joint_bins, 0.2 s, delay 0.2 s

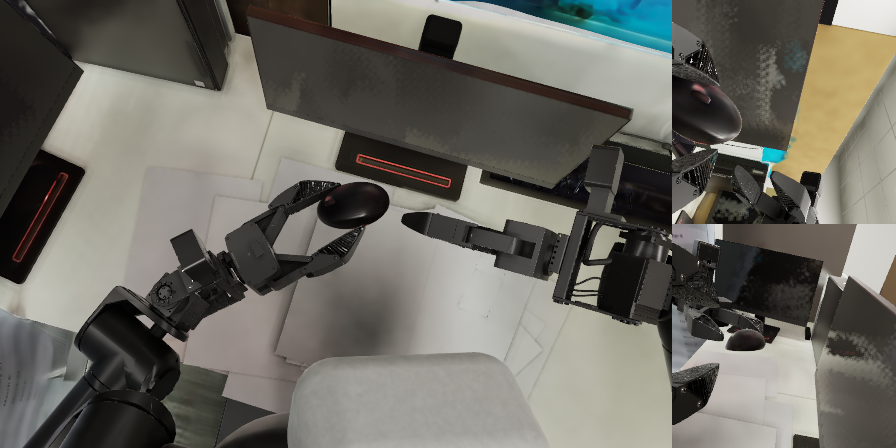R joints -17 -39 13 -123 -154 52 -57, 334 -6 353, 14 88 -46, 16 -48 -86, 57. L joints 37 34 -2 -134 35 -2 -25, 346 82 305, 66 -74 9, -74 -64 19, 63. Camera 146 54 1129, 21 5 -98, 22 -98 0

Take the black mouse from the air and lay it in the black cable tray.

128 128 128 128 128 128 128 158 126 128 126 128 128 128 127 125
